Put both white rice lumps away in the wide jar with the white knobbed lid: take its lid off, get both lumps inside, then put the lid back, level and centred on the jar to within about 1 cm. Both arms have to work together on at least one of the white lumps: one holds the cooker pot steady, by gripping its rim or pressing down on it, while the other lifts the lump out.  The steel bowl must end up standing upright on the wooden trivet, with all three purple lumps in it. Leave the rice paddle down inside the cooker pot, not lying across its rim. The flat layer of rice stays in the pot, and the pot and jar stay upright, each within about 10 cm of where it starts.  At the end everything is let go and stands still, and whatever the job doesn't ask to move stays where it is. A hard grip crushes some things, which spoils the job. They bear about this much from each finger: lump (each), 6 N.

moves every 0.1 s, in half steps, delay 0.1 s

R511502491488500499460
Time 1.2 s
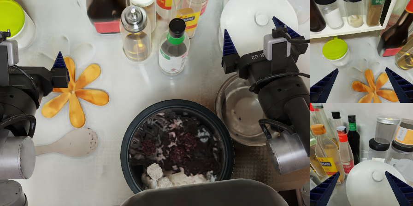C579 R551696329477529593597498525104e588685203 L439697315503558582600499498103e442691207

R524506483476502497460
R541502473462504496460
R551506461448504496471
R555502458444504494483
R556506454442506493494
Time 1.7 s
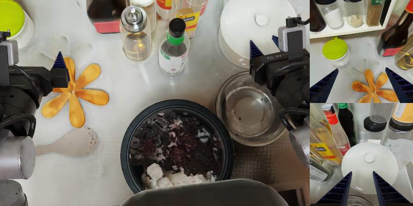C579 R560701321480560577597505522046e597681213 L439697315503558582600499498103e442691207

R555514444444506498500
R556524434445506504500
R552538415448506512500e556450500
R547546405452506517500e560450471
R538544418460506512500
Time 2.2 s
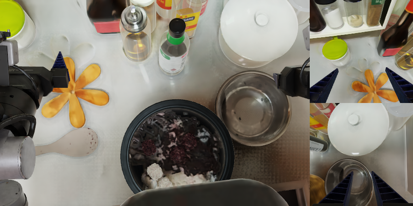C579 R572707301477589539597519514043e609671227 L439697315503558582600499498103e442691207

R523534440471504509500
R511516471487502505500e520480486
R507506493e519480492
hold
hold
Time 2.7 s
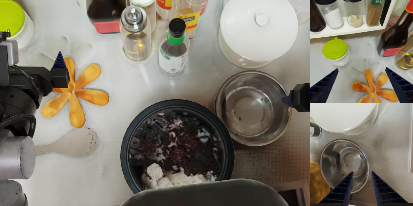C579 R576713292473593524596525508043e615666222 L439697315503558582600499498103e442691207

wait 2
R502522498
R504542496
R505552494e508492481
R502550496e512488485
R505544494
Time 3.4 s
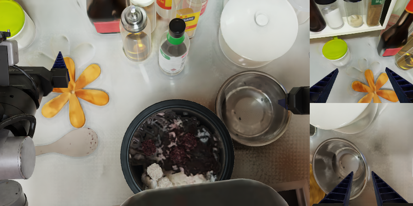C579 R576720291473593525596526508043e615666219 L439697315503558582600499498103e442691207

R504538496
R502522500498500500460
R500508500498500500460
R500500502500500500471
R502502500500500500491
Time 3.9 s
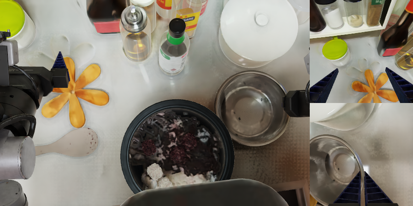C579 R577726291473593524596526508008e615667218 L439697315503558582600499498103e442691207

R502502500500500500492
R502500500500502500492
hold
hold
hold
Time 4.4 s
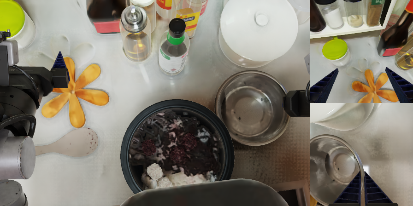C579 R577726291473593524596526508008e615666218 L439697315503558582600499498103e441691209

hold
R501476494 L518492486486500496460
R500452486 L534484470475498493460
R505416494 L562458455461498490460e411458611
R510394501 L582452437445498486476e254342647
R513378514e548420536 L585444425435502489488e253266669
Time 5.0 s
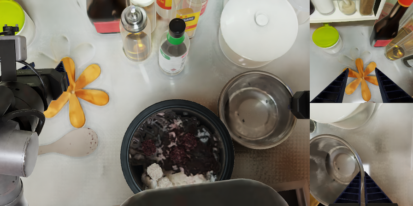C579 R577715288473594523596526507008e618662219 L449693308508573568599489500054e433685221

R512376515e552402538 L584452401419496489500e322230669
R488382515502494498492 L576442382422488493500e398254649
R462390512502492500492 L574428380436482495500e462300618
R421426507504482500492e513418566 L579422392456484495500e510356592
R393460502504472498492e504414573 L584428417475490493500e538410569
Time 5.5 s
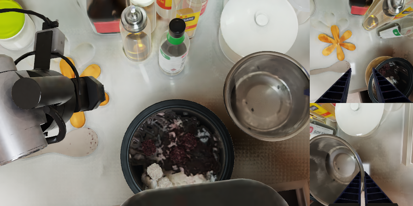C579 R573686291472593522596526511008e625644232 L472680287519594528597477510047e407647250

R380490490498470498492 L569450443485496492500
R376498492500472500492 L551466461491500493500
R376500492502472500492 L524484483e501460508
R374500490500472500492 L506494497e484456496
R380500490500474500492e420508600 L496500502
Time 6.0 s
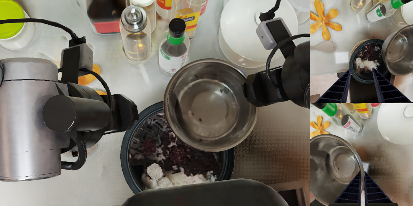C579 R542684289468593515591526533008e618636254 L486670275524595518595473516047e413633259

R386500493500476500492e418498587
R418500497502482500492 Le487466492
R444500498500488500492 Le483456490
R476500499 L496500502
R492498501e497486506
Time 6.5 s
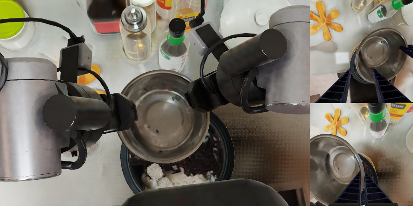C579 R521684288466593510584526547008e602638271 L485670275523596518595474516047e410626258

Re504486500
hold
hold
hold
hold
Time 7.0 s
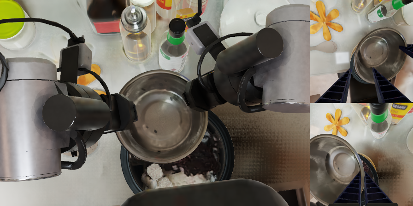C579 R521684288466593510584526548008e602637271 L485670275523596518595474516047e409626258

hold
L498520502
L496542504
L494552501498498502500e487504488
L496552500e489498491
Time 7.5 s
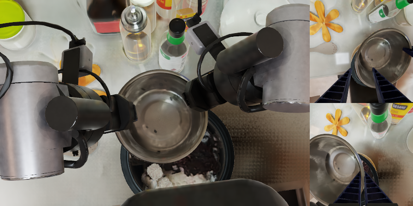C579 R521684288466593510584526547008e602636271 L485677276523596518595474516047e408628256

L496542502
L498536498
L498520500500500502460
L500508498498502500460
L502502500500500500468
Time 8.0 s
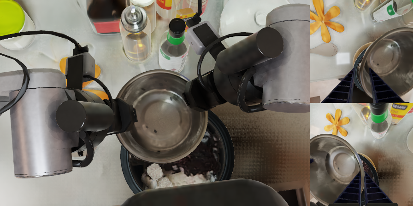C579 R521684288466593510584526547008e602636271 L484684276522596518596475515012e406629255

L500502502500498500488e496484500
L502500502500500500492e496484500
L500498502500500500492
L502500500500500500492
hold
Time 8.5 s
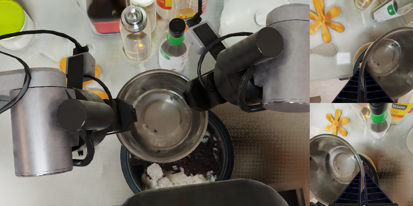C579 R521684288466593510584526547008e602636271 L484684276522596518596475516008e406627255

hold
hold
hold
hold
hold
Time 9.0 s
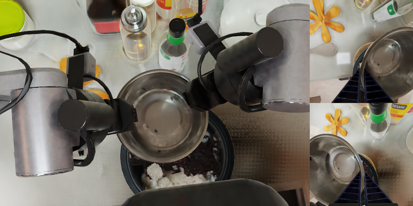C579 R521684288466593510584526547008e602636271 L484684276522596518596475516008e406627255

R498500500502500500532
R498500500502500500532
R510476497500500498528
R523454495500500498510e519452496
R555450516506508497500e543438477 L475500503
R583460530509512493500 L455500507
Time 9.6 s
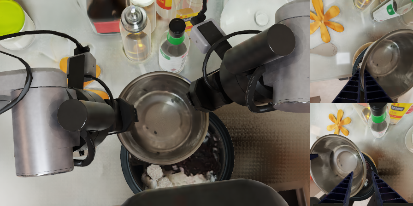C579 R525677288466593512585525547043e606631269 L483684276522596518596475515008e403626251

R595498547511518491500 L420504513
R598534561511522489500 L395506516
R590550575512524487500 L379508520
R581546588512526487500 L377508522
R568546594512526487500 L380522531500496498493
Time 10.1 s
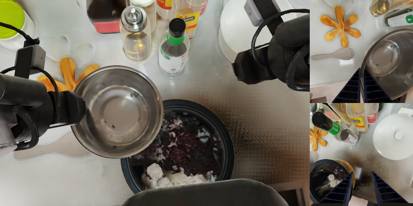C579 R547682306478593528594513533043e615627261 L457685281522596518596475514008e391623235

R559546601512526487500 L383536539
R549544600511522489500 L402560551
R545540602511522489500 L423576562e503554510
R535530579507518491500 L447594560e511574527
R526522553505512494500 L459598560
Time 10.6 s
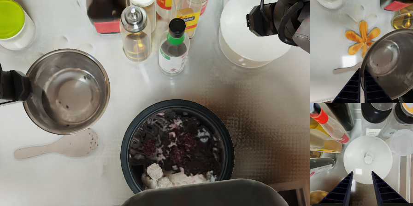C579 R558691329492591540599502516043e612631263 L436698293523596519596474514008e387625227

R515510526504506496500 L476596537
R507506505 L484592516
L494574501
L496556498
R504502498 L498534498
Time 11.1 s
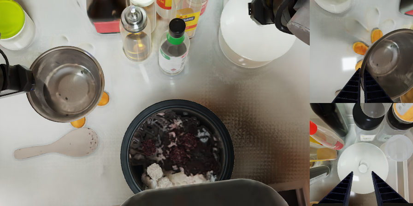C579 R560692335495590542599500512043e610633265 L432719301523596519595474516008e391638231

R504502498 L498522496
L498508498500500500529
L498504496498500500529
L498502496498500500521
hold
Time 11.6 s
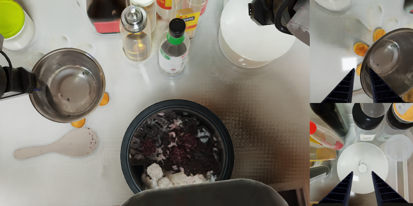C579 R561693334495590542599500512043e610633265 L432723300523596518595474516034e391640231

hold
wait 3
R500522500 L493476495
R500544500 L487450490
R496554498 L489418493504502502500
R498552500 L499400492504504504500
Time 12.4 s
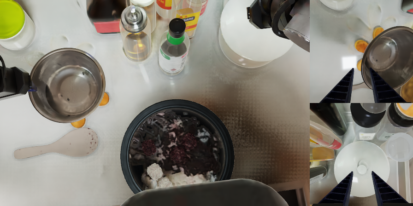C579 R561698335496590543599499512043e610635264 L430716299523596517595474516036e390637231

R498544500 L550424482505506507513
R498538498 L598458471505508507513
R498520500498500502460 L624478456504514504507
R498508500498500502460 L623482460506512505500e527534545
R498500504500500502470 L623484460505512507500e540544559
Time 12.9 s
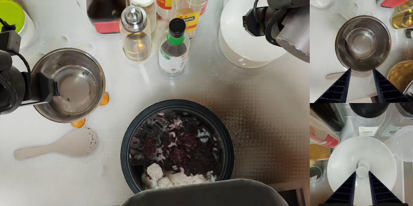C579 R561707334495591542599499512028e610639264 L449702292519596520597478511048e392632234

R498498504500500500474 L625480460506512505500
R496498504500500500474 L623480462506512505500
R496498502500500500474 L621482459505512507500
L621484461505512507500
L621484461505512507500
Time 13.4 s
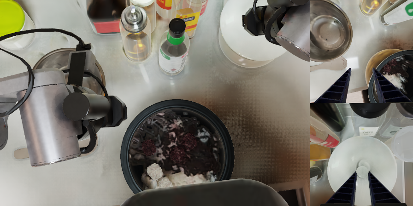C579 R561707334495591541599500512026e610639264 L481698282516596522599483502048e409640253

L619484461505510507500
L619482463505510507500e627464567
L615506467505510507500e625462550
L608528472507510507500
L571572482504504504500
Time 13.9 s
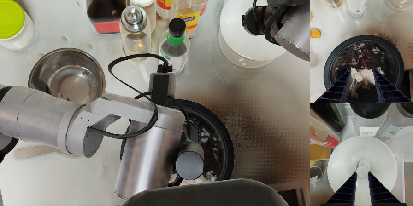C579 R561707334495591541599499512026e610639264 L512697272513596525599488493048e439638270

L539604496
L510600497e511526493
L502574498e502512496
L495536506
L496512500
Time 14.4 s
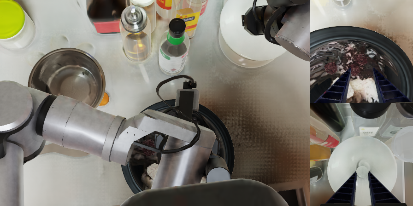C579 R561707334495591541599499512026e610639264 L520716271512596526599490492048e449644269

hold
hold
L504528502
L507554505
L504564500
L504558500
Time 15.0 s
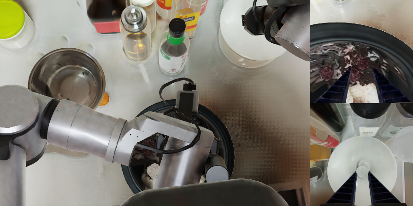C579 R561707335495591541599499512026e610639264 L521723271512596526599489492048e449648268

L502550498
L502544498
L500524500498500502483
L498508500498500502483
L500500502500500500490
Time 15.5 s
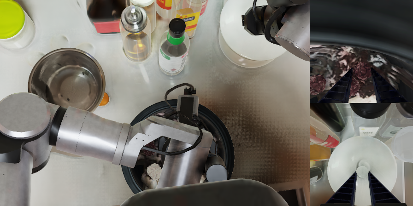C579 R561707335495591541599499512026e610639264 L521733271511596525599490492032e451652266

hold
hold
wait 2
L500500500500500500506
L500500502500500500506
L500500502500500500495
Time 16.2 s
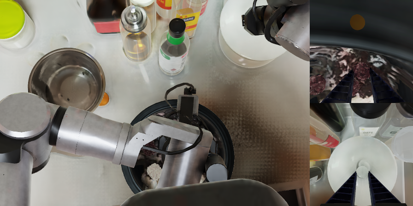C579 R561707335495591541599499512026e610639264 L522733271512596525599490492036e451652266

L500500502500500500492
L500500502500500500495
hold
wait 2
L500500500500500500506
L500500502500500500506
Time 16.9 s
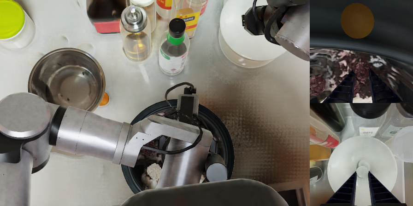C579 R561707335495591541599499512026e610639264 L522733272512596525599490492030e451652266

L500500502500500500495
L500500502500500500492
L500500500500500500495
hold
hold
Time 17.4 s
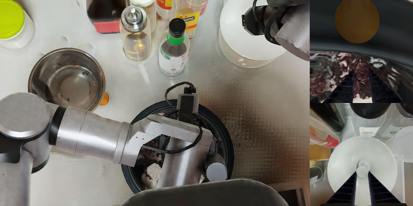C579 R561707335495591541599499512026e610638264 L521733272512596525599490492029e450651267

hold
R500478500 L498472500
R500456498 L496446500
R505452472502490500490 L494414497500504502500
R511464443502478500490 L489396489497510506500
R512486429500474500490 L488382483495516507500
R510498431500476500490 L487380474493520511500
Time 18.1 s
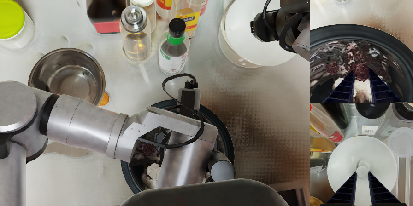C579 R562698326490591541597500524026e615633259 L518712269508598521599495487029e450641270

R507502457498486500490 L490402481495518509500
R502502486 L495428487497512508500
L497466494498506504500e507452507
L504490500e502466504
L496500504
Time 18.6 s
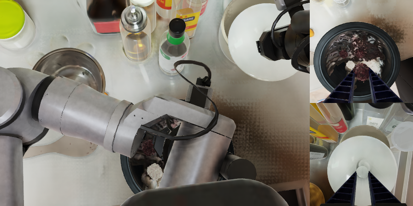C579 R563698321488591540596500529026e620629253 L517697266505598517597499477029e451630273

hold
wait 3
R505502474500488500490 L481502506
R508502449500474500490 L462502514
R518504409500456500490 L426504528e422478493
R521504384500440500490 L403504537e393474484
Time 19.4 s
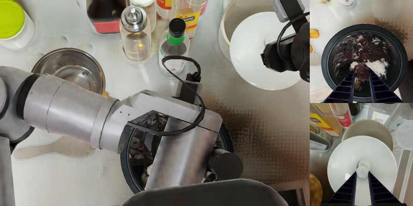C579 R564698313482591538590500543026e623623248 L510697268505599517597499477029e445628272

R527518370498436498490 L384502545
R525528372498434498490 L383504541
R520570416496464498490 L383506541
R513606459496494500490 L383506541
R498616482 L384512545
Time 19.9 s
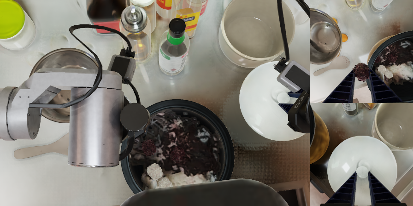C579 R569708289467591527561498579026e625600234 L481697280504598517597500476029e416624262

R501614492 L385518551
R500588496 L399542557
R503566494e504578486 L408562562e466534464
R502538496e501548488 L437588543e486554480
R502518498 L463604526
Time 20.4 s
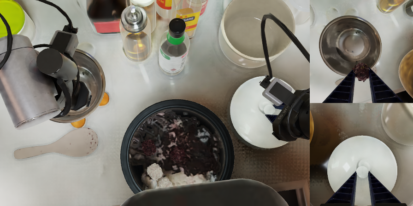C579 R569730287466591526561500579026e629625234 L455707294504598517597500476029e401626249

R502504500500500500518 L487604505
R500502498500500500518 L492596497
R500502498500500500515 L501574494
L499560494
R500502496 L500532498500500500514
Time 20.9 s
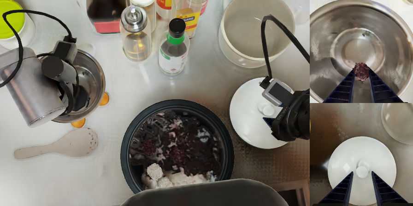C579 R569731288467590526561500579043e629628233 L453731296504598517597499477029e402638249

L498512498500500502514
L500500500500500500509
hold
Le500510496
Le500510496
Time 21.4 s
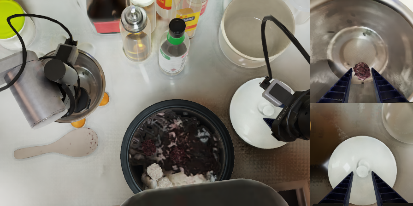C579 R569731287467591526561500579043e629628233 L452732296504598517597500478043e402639249

L502502498
hold
hold
hold
hold
hold
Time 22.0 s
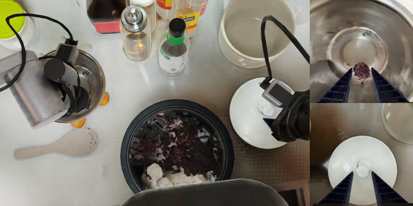C579 R569731287467591526561500579043e629625233 L452732296504598517597500477043e402639248

hold
R500468500 L500474500
R502436502 L500448500
R512396521 L504404504
R521376531 L504378500
R522392537 L530378483504510498506
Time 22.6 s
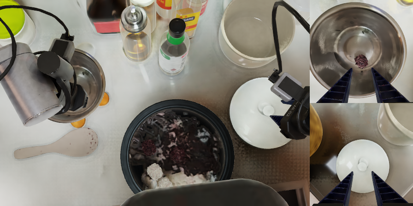C579 R571713289466591525562501579043e627610234 L453715295504599516597499478043e401634249

R519420530 L553392460504518498506e498466502
R512458517 L585426443504526496500e516492518
R507486513 L605454442505528494500
L618478439503530494500
L619486443505532494500
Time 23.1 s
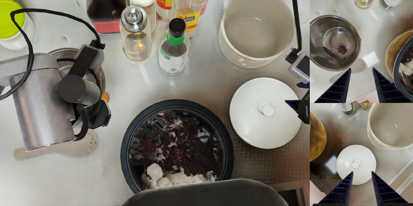C579 R573703293466591526561500579043e623594234 L471699283510598517592498461048e405629253

L619496443505530494500
L619498445502528496500
L619506447502530496500
L616512451504530496500
L591552460502522498500
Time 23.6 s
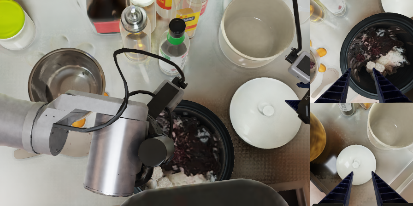C579 R573703293466591526561500579043e623594234 L506699268520597516576495435048e428636267

L568588471502514498500
L528592481
L505576491
L498542500
L498514496e501516494
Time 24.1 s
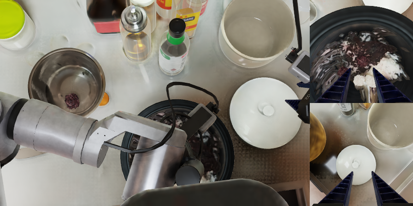C579 R573703293467591526561500579043e623594234 L515716264522596516572495431048e438645268

hold
hold
hold
hold
L502526498
L504554496
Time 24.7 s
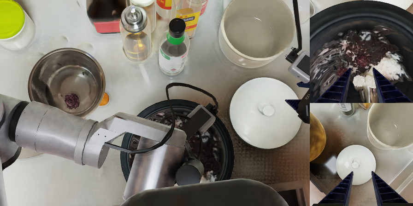C579 R573703293467591526561500579043e623594234 L515719265522596516572495431048e438648267

L499564494
L498558496
L500550496
L500544496
L498524498498500502483
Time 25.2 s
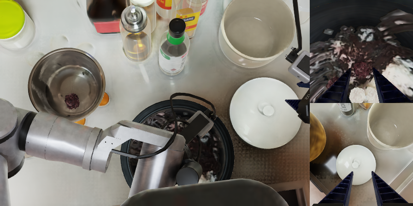C579 R573703293467591526561500579043e623594234 L516731264522596516572495431048e439653264

L498508500498500502483e499514492
L500502500500500500490e497510494
hold
hold
hold
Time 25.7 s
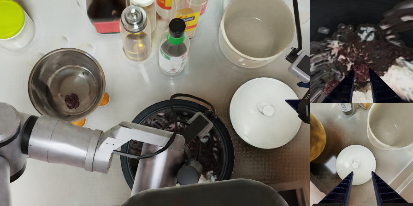C579 R573703293467591526561500579043e623594234 L516733264521596515572495431032e439656263

L500500500500500500506
L500500500500500500506
L500500502500500500495
L500500502500500500492
L500500502500500500495
